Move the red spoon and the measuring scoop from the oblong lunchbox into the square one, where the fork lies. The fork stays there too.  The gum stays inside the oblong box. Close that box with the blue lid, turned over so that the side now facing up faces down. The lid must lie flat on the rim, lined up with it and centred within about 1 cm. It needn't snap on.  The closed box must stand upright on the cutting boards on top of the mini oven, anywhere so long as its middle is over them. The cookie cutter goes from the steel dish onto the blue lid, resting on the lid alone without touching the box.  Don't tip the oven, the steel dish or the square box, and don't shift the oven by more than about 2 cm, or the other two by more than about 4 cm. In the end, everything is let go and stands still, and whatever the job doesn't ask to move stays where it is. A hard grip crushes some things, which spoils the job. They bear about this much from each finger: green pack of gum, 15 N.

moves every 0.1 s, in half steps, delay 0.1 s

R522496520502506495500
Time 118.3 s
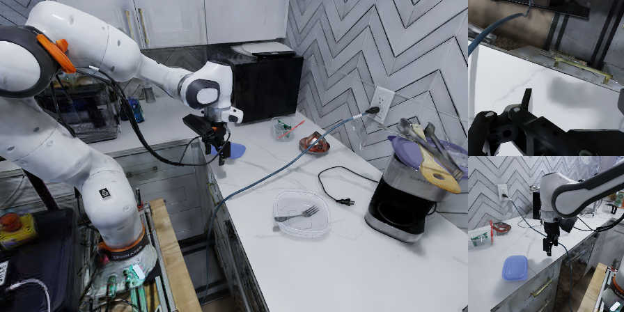C535 R479634424490599492438500579088e402527354

R543494541503514487500
R562490561504520482490
R575488572503524479490
R581488571503524479493
R585490571502524477495
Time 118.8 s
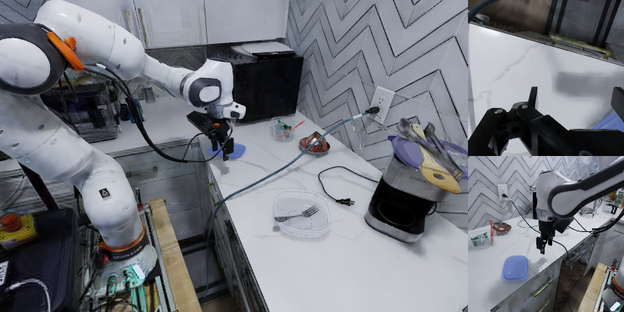C535 R487633433498600497446502584078e405526357

R590490571502526477495
R587490570500526478495
R588488572503526479494
R589488574503526479494
R588488572503524479500
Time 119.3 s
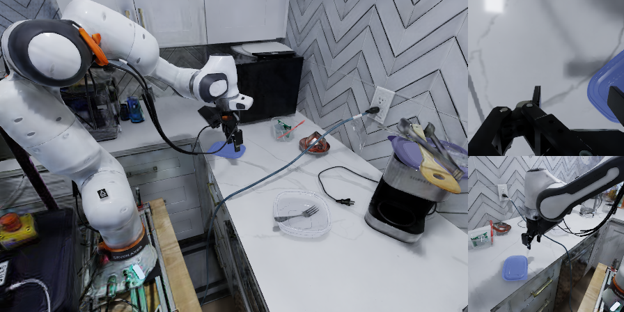C535 R500631445512599499460506591066e413526364

R587490575503524479495
R588490577504526478495
R588490577504526478500
R588490577505526479494
R588488577505526479494
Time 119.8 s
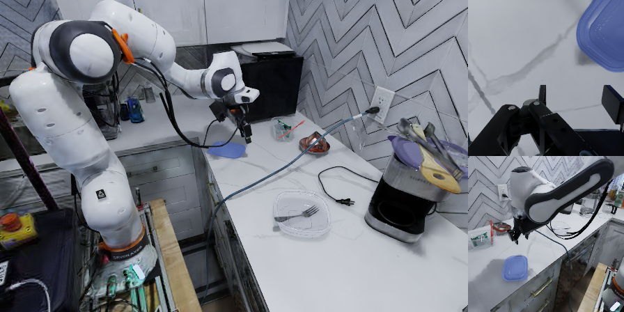C535 R514629457525597498474508596060e423527372

R588488577505524479500
R589488578507524479495
R588490581507526479495
R587490579507526479500
R586490582507526479494
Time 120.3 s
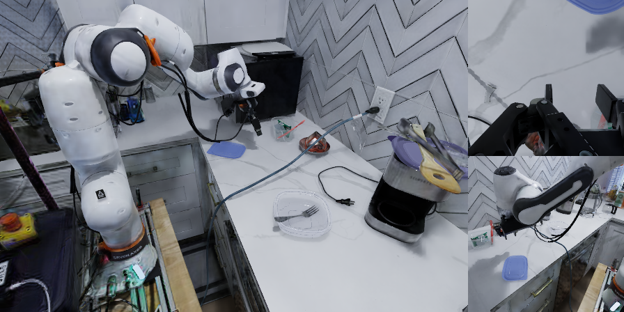C535 R528627469538593497490507599050e434530379

R584490581505526479494
R582490577503526479500
R581488576503526479495
R577490569502524481495
R571490561503522483500
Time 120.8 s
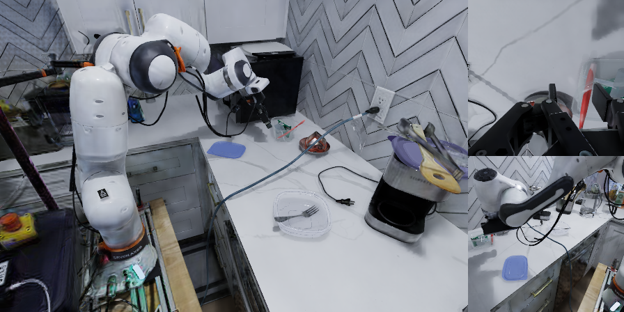C535 R540625482549587495504503600039e444536387

R564492551502520486500
R552492536501516488500
R545492531499514489500
R538492526499512489500
R533492521497512490500
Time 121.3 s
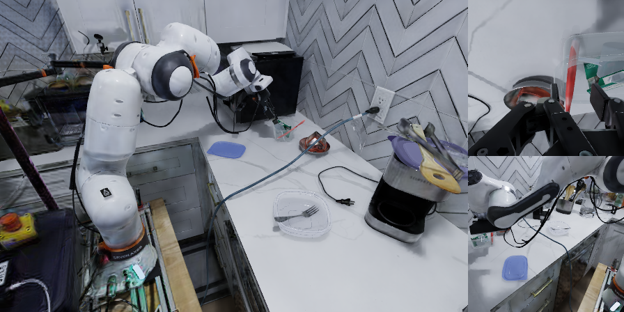C535 R548624490554584493511501599039e450542394

R530492519498510492500
R529492517498510492500
R528492515498510492500
R528494515498510492500
R524494512498508492500
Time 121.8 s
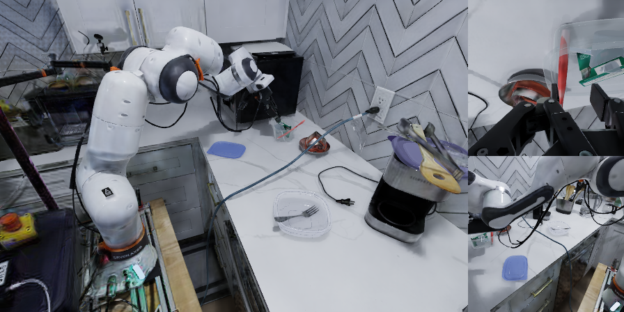C535 R551624493556583492515500599039e452545397

R518496509497508495500
R515496504497506495500
R512494501497506495500
R511494499497504495500
R510494497498504496500
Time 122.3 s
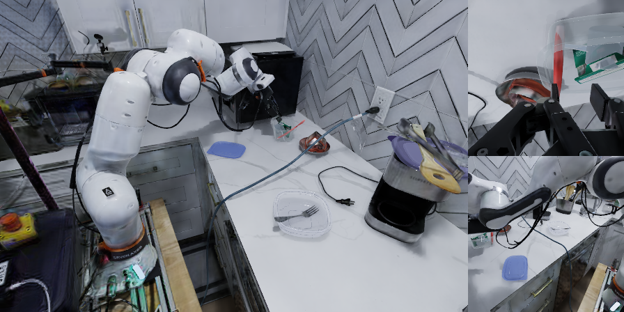C535 R552624494557582491517499599039e453547398

R508496498
R506498499
hold
hold
hold
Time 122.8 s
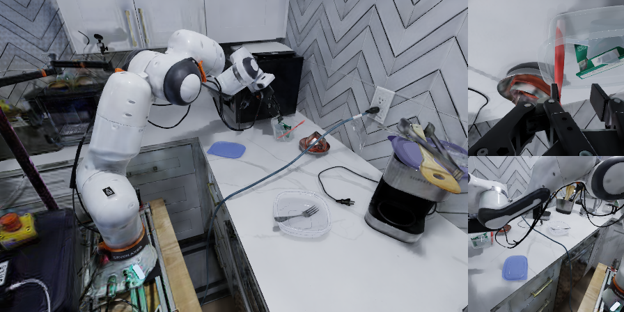C535 R553623494558581490518500598039e453547399

hold
hold
R526506489498502492500
R554512477497502486500
R554514477497502486500
R556522483498500487500
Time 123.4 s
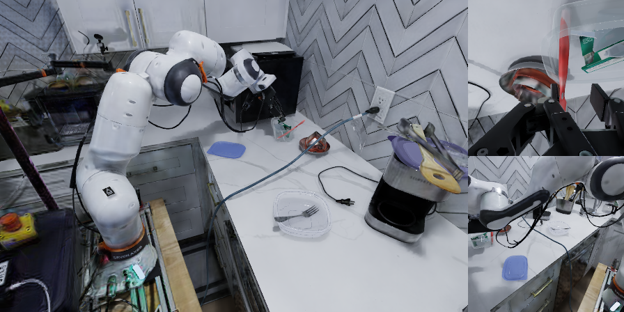C535 R558624490562578486520502598039e454548400

R552524492500498491500
R548524498503498492500
R539520503504496494500
R534518505505496497500
R529516508504496500500
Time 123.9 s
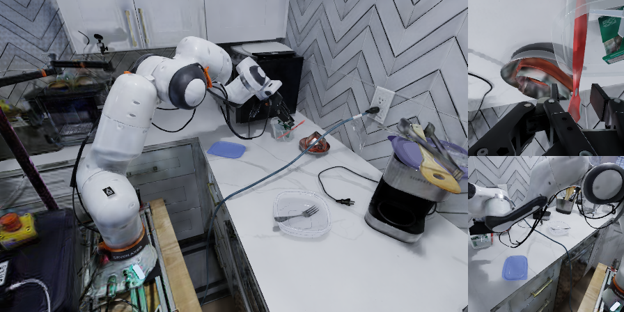C535 R566628487565574484521502598039e457551401

R524516508504496500500
R522516509504496500500
R522516509504494500500
R521516507504494500500
R521514507504494500500
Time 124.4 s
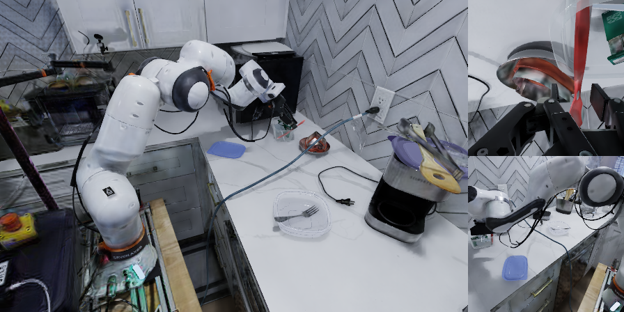C535 R570630487565574484522502598039e459553402

R519512506504494500500
R514508506504494500500
R511506508503494501500
R508504507504494503461
R506502508504496503461
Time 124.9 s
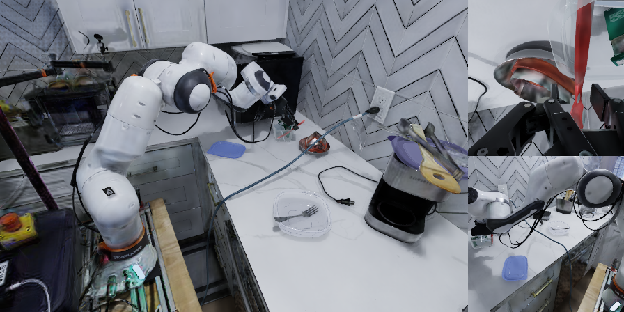C535 R571631487566574484522502598036e460554402

R505504506504494503464
R504504504504496503474
R504504503501496502483
R500504500501496502486
R496504502499498503486
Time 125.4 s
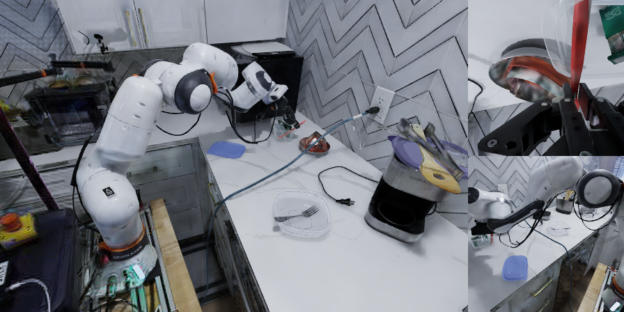C535 R573631487566574486520500598013e460554402

R494504501499498503487
R494504501
R496504500
R495504498
R495502498
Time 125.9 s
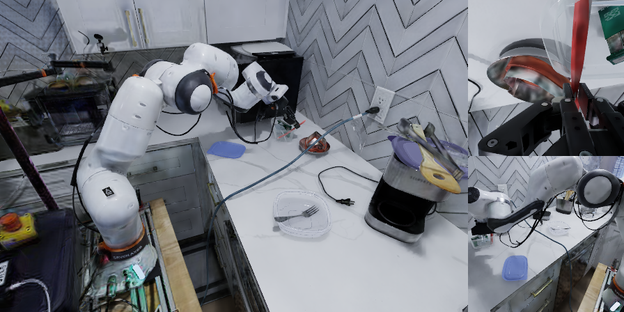C535 R572631488566574487519500598013e460554402

R495502498
R496502497
R496502497
R496502497
R496502497
R496502497
R496502497
R496502497
R496502497
R496502497
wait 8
R498478496
R498454496
R499416498
R502382499
R505348493501502497490
R509330487
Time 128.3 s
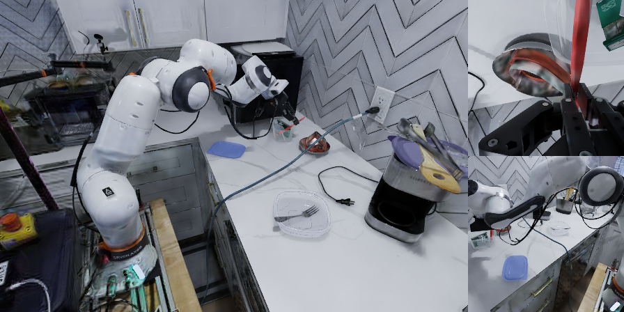C535 R570622487564576487519501598012e458551400

R509356460504508498490
R507390438504512500490
R508422422505514502490
R504452411506514504490
R500470402507516505490
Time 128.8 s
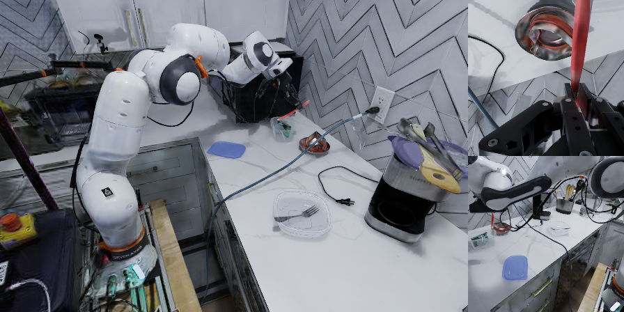C535 R570604478561578484525500597012e454545394

R494478395507516505490
R494478422505512502490
R494476422504512500490
R495476420507512501490
R496478408508514503490
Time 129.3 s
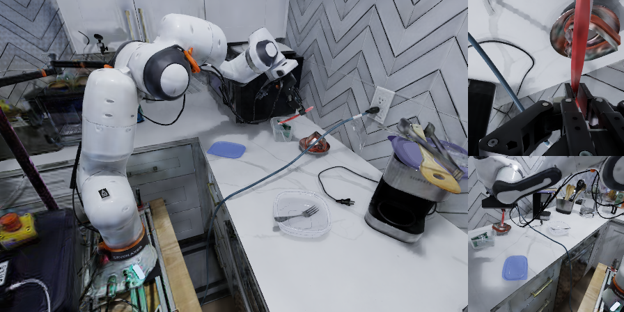C535 R568604462554582481534500594012e450539387

R501476426508512498490
R501476423508512498490
R501478421508512498490
R501480410509514500490
R506478432510510497490
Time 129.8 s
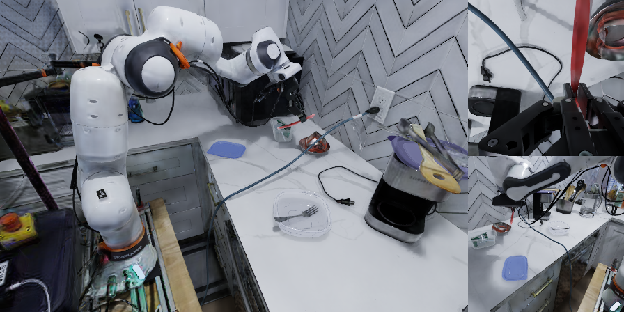C535 R566605447548585477543500590012e446535382

R506478428510510497490
R504480424511510499490
R503482413509512500490
R509478433508508498490
R507480429508508498490
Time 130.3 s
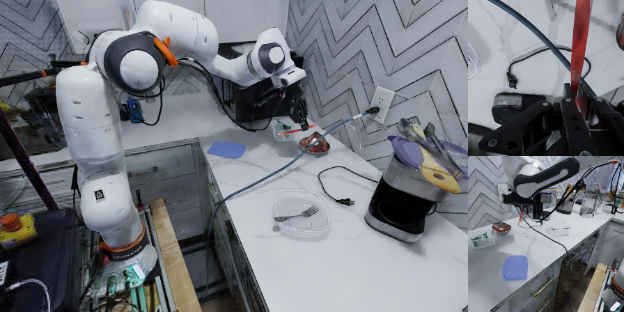C535 R565606433542588476550499586012e441532376

R505484426510510497490
R506486414511512499490
R509482433507510496490
R510482430507510496490
R508486427508510498490
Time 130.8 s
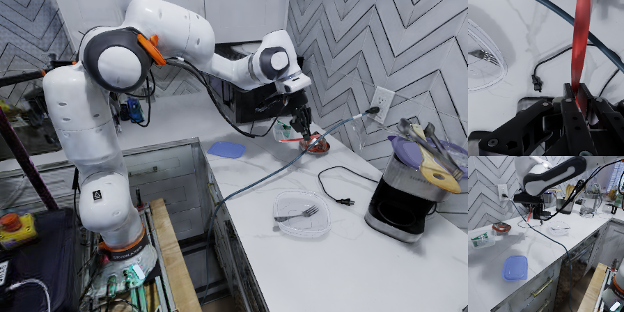C535 R563608419536590476557499582012e438530372

R507490416509512500490
R511486434507508496490
R512486431507510496490
R509488428510510497490
R507492416510512497490
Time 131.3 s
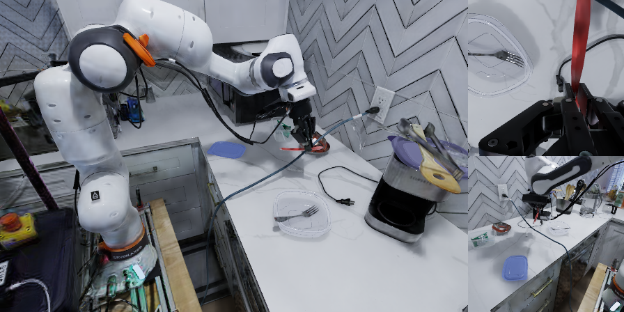C535 R561612406529592476564500577012e435528369

R511486434507508496490
R512488431507510496490
R511492429507510496490
R511496416508512498490
R514492435506508495490
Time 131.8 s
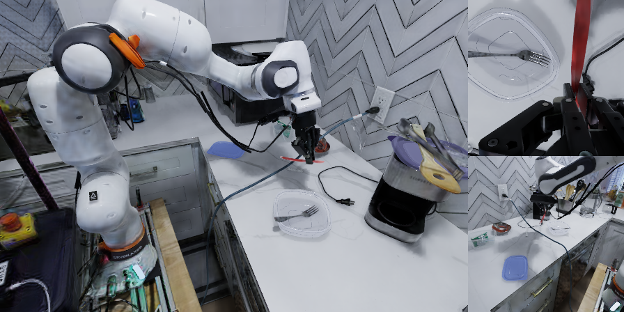C535 R559615392523594477570501572012e433528366

R514492430507510496490
R512492427507512496490
R513496415508514498490
R515490432504510496490
R516490429504510496490
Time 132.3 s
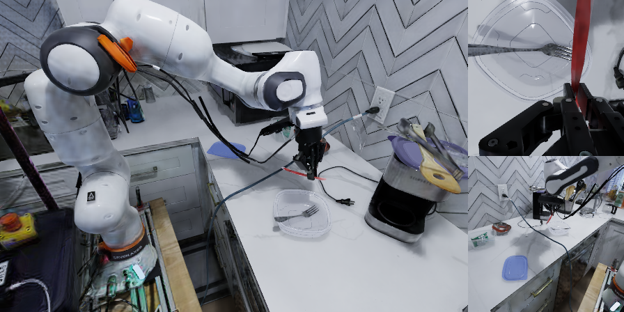C535 R558619378517596478575502566012e432527364

R516492434504508496490
R516492434504510496490
R517490436504508496490
R519486450504506494490
R521484458504504494490
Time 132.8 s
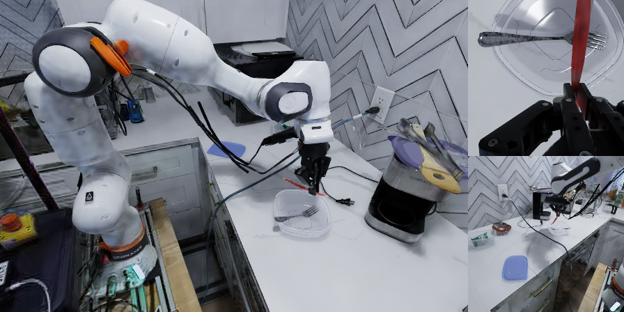C535 R556622367512597479579503561012e432527362

R522482464503504492490
R522482469503504492490
R522482469503504492490
R523482470501504493490
R525480469501502493490
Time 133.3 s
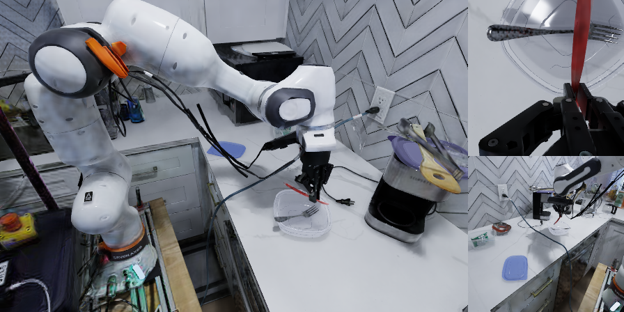C535 R555624363510598480581503559012e432527362

R526480471501502493490
R526482471501502493490
R527480478500502491490
R527480482500502491490
R527478486500500491490
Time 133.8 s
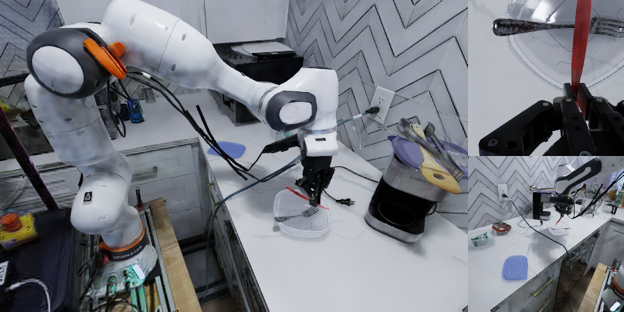C535 R555624360509598481581504558012e433527361

R528478488500500491490
R528478488500500491490
R528478488500500491490
R525480487498500492490
R520482490
R513486495
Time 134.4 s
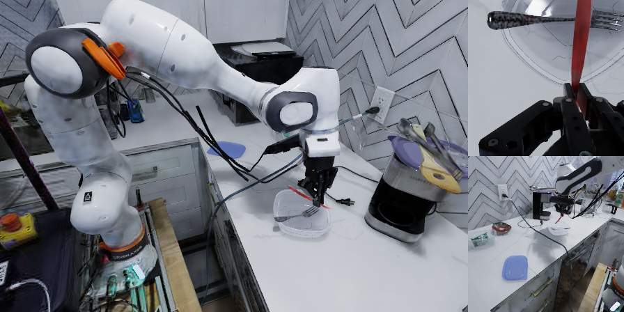C535 R557623359513597482582500558012e433527361

R508492498
R504496498
hold
hold
hold
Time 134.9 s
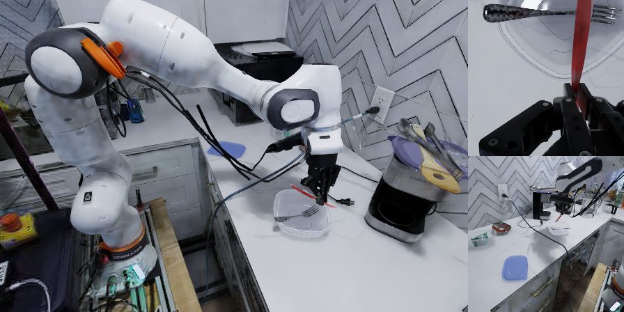C535 R559621358514597481581500558012e433527361

hold
hold
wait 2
R496532509
R491558513
R491564513
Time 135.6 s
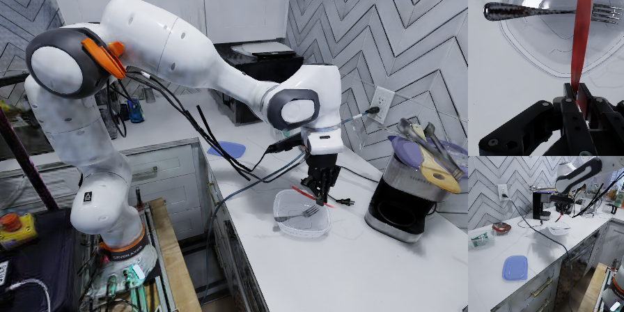C535 R558623359513597480581501559012e433527361

R494570514
R495564512501502497490
R496556511
R496544509
R496536506
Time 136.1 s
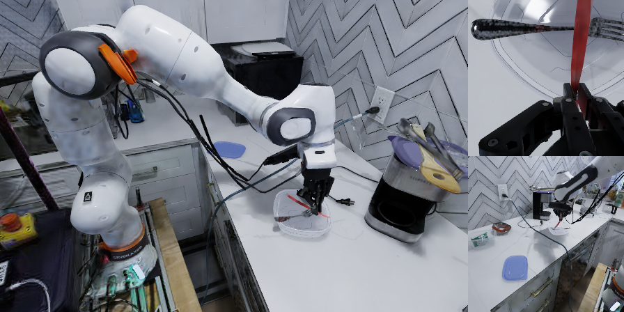C535 R557634360512597480580502560012e437528362

R496530506
R498528505
R497526504
R497526504
R497526504
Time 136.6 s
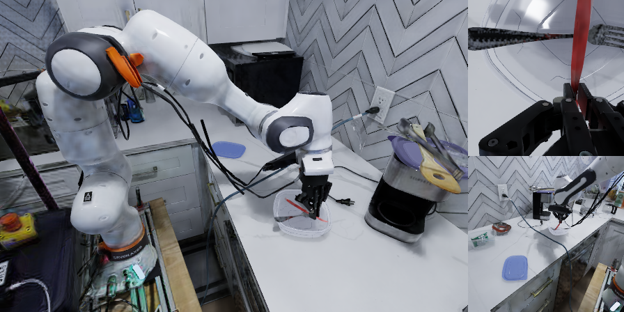C535 R557639361512597480580502560012e438529362

R499524503
R499518503
R499512503
R499508503
R498506501
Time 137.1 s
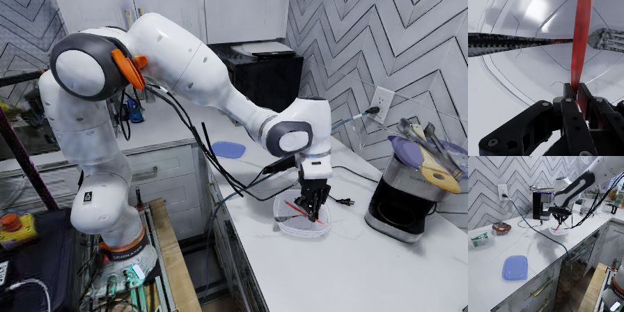C535 R557641361512597480580502560012e440529363

R498504501501502497516
R496502502501500497516
R497500499502500499516
R497498499500500500507
R497496499
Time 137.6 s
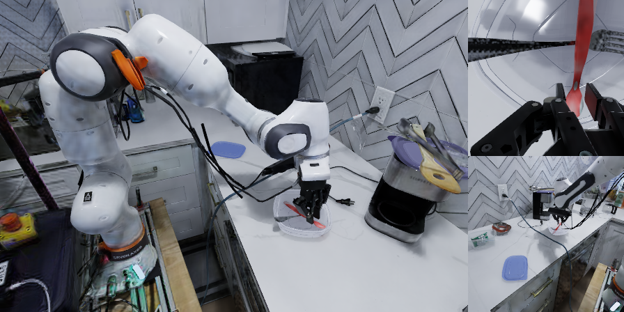C535 R557642361513597481581501559028e439529363

R497496499
R497496499
R497496499
R497496499
R497498499
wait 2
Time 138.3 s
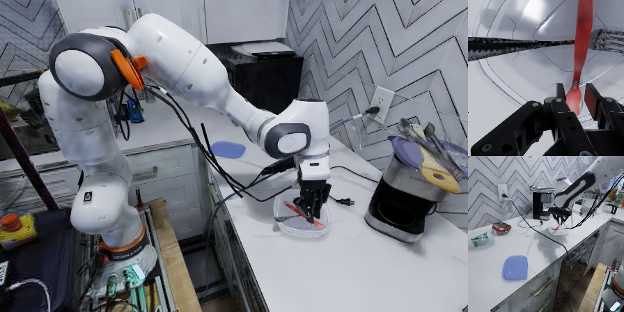C535 R557642361514597481581500559027e438529362

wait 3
R497466499
R497432499
R499394512500494500500
R502366526500486500500
R504384552501472502500
R502414575502462504500
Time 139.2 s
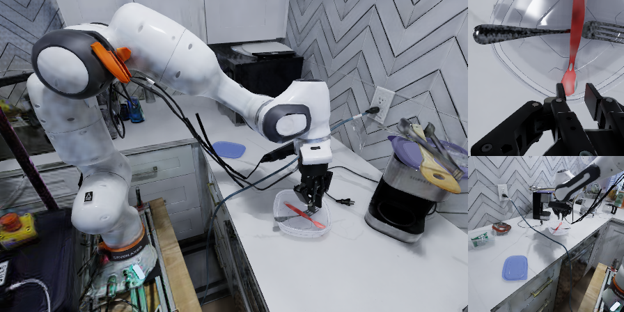C535 R557625363516597480578500562027e433527362

R504452574503464505500
R505478585503462505500
R507490593504456507500
R507496577504464507500
R508494583504460504500
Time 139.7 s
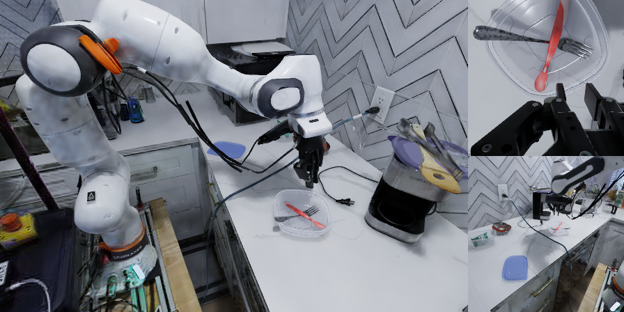C535 R556619377519597483562501578027e428526362

R511492589504456504500
R514494576504464504500
R516492584504460503500
R517494592504456503500
R518496580505462502500
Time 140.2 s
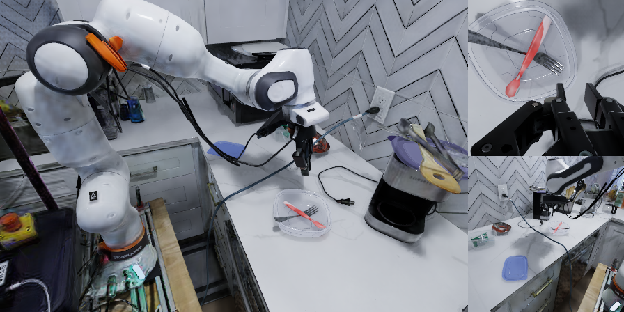C535 R554617390521597487543503590027e428526363

R520498588506460504500
R524498596506456504500
R526500583505462502500
R526502592505460502500
R527502598505456502500
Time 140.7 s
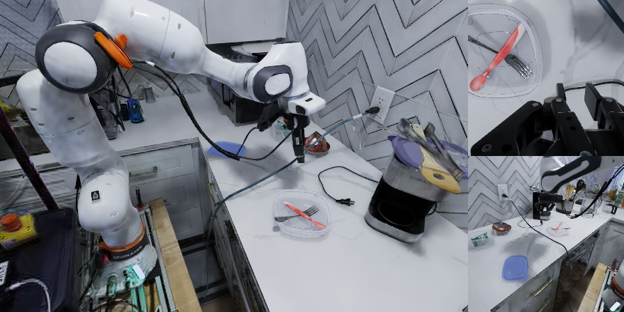C535 R554616403522597492521503598027e429527365

R525504586505462502500
R526502592505460502500
R525504599505456502500
R525504586505462502500
R527504594505460502500
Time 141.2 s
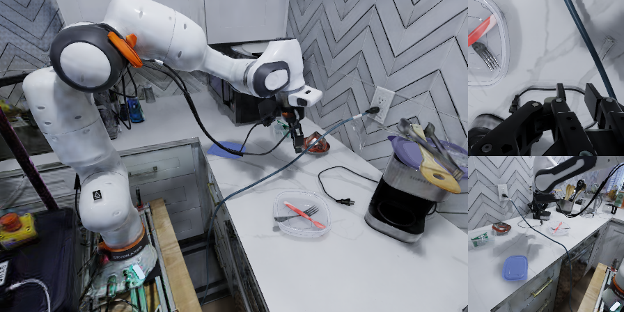C535 R553615417523597497498504600027e432527367

R526506601506456504500
R526506588506462504500
R525508595506460504500
R526508601504456503500
R524508587505464502500
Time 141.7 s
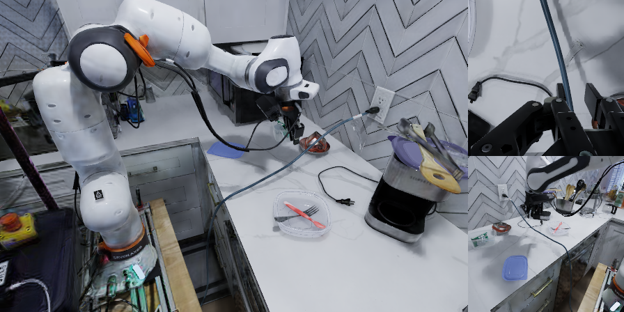C535 R554615430522597502475504597027e435529371

R524508596506460504500
R523510603506456504500
R524510587506462504500
R523512594504460504500
R522514601504456504500
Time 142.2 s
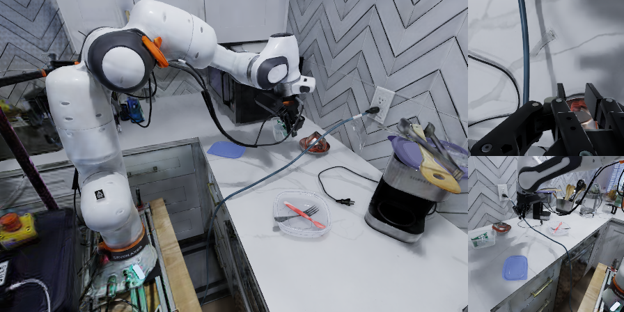C535 R554615444521597507454504589027e440531375

R520514588504462504500
R517516597505460506500
R517518601504456507500
R517516588504462507500
R516518595504460507500
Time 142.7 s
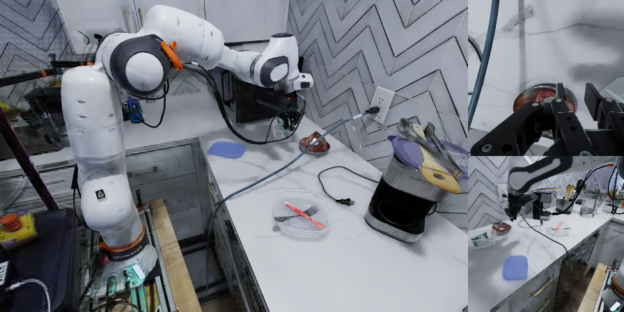C535 R554616458519598511434504575027e446534379

R516522602504456507500
R516518588505464506500
R515522596506460508494
R516522599505458509494
R515520587505462509500
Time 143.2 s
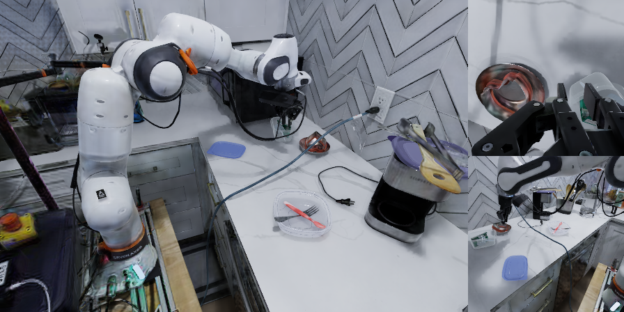C535 R554619471515598514419504558021e452539385

R517520588506464508500
R516520581505466506500
R516518575505468506500
R515516569505472506500
R516514554505478506500
